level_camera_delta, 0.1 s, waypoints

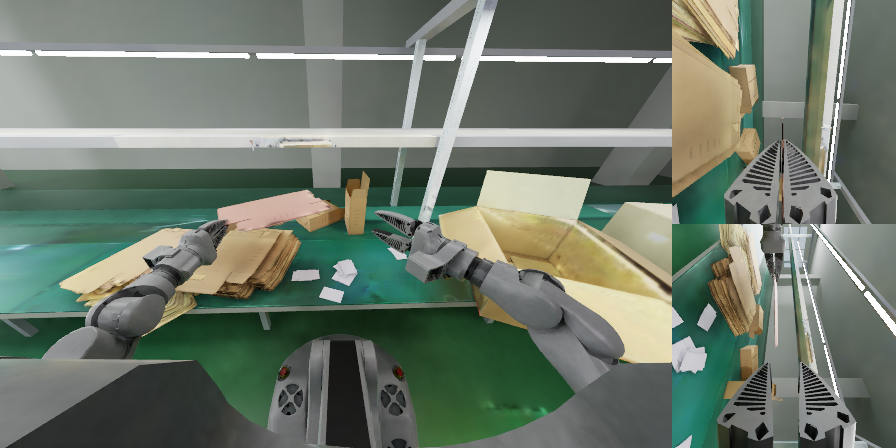R 124 278 477, -64 0 77, 0 -100 1, 50. L -372 326 555, 3 0 100, -3 -100 0, 3. Base. Head 0 30. Camera 609, 0 51 86, 100 0 0

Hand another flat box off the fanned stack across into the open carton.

R482504490500493500499 L529493508501508500497 B500500500 E500499
